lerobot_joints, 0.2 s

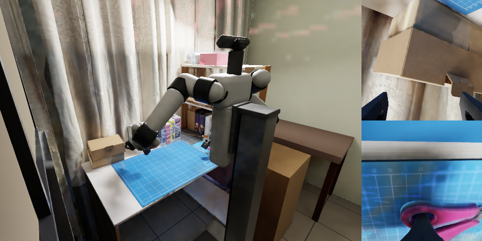R joints 31 55 -11 -131 -68 30 -69, 287 -285 20, 13 -18 -98, 99 2 13, 0. L joints -6 57 -36 -113 -105 8 -48, 516 260 160, 79 24 -57, -42 88 -21, 61. Camera -440 664 679, 71 -62 -34, -66 -76 0
{"right_j1.pos": 31.4, "right_j2.pos": 55.4, "right_j3.pos": -10.8, "right_j4.pos": -131.1, "right_j5.pos": -68.2, "right_j6.pos": 29.9, "right_j7.pos": -69.2, "right_grip.pos": 0, "left_j1.pos": -6.0, "left_j2.pos": 56.7, "left_j3.pos": -36.1, "left_j4.pos": -112.7, "left_j5.pos": -105.1, "left_j6.pos": 8.4, "left_j7.pos": -47.7, "left_grip.pos": 68}

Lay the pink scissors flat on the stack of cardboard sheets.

{"right_j1.pos": 28.2, "right_j2.pos": 54.8, "right_j3.pos": -16.4, "right_j4.pos": -130.4, "right_j5.pos": -72.5, "right_j6.pos": 26.5, "right_j7.pos": -71.7, "right_grip.pos": 0, "left_j1.pos": -6.0, "left_j2.pos": 56.7, "left_j3.pos": -36.1, "left_j4.pos": -112.7, "left_j5.pos": -105.1, "left_j6.pos": 8.4, "left_j7.pos": -47.7, "left_grip.pos": 68}
